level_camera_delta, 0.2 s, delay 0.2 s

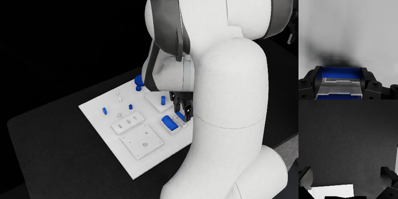R 401 577 825, -1 100 0, 50 0 -86, 85. L 102 837 724, 0 100 -3, 58 -3 -82, 46. Camera 884, -1 73 69, 100 2 0

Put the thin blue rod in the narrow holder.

R500500500 L495495488500501499460
